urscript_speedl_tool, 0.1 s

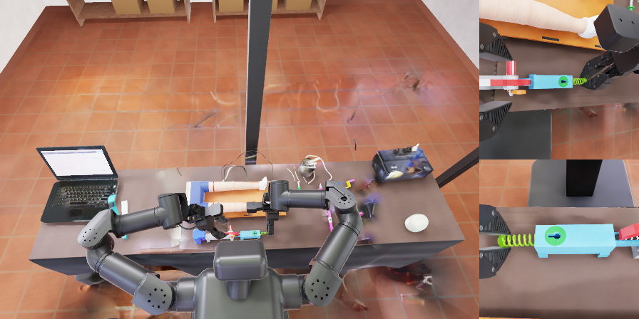R 151 1306 391, 1 92 -38, -5 38 92, 16. L -73 1200 377, 51 86 2, 5 0 -100, 55. Camera 1339, 0 84 54, 100 0 0

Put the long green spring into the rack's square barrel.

speedl(in_tool([0.013, 0.000, 0.000, 0.00, 0.00, 0.00]), a=5) # right
rq_move(253) # right
speedl(in_tool([0.000, 0.000, 0.000, 0.00, 0.00, 0.00]), a=5) # left
rq_move(124) # left
